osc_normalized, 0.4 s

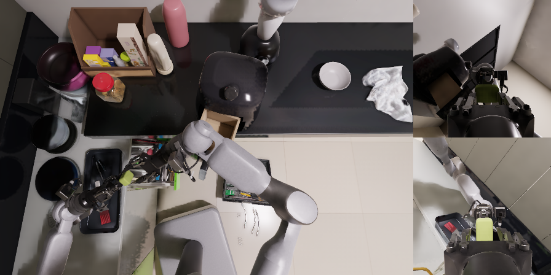R 488 44 174, -16 92 -36, 73 36 59, 52. L 488 55 168, 15 -93 34, -66 17 73, 40. Camera 398 -214 863, 21 -6 -98, -28 -96 0

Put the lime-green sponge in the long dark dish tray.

[0.000, 0.000, 0.000, 0.000, 0.000, 0.000, 0.72, 0.000, 0.000, 0.001, 0.000, 0.000, 0.000, 0.33]
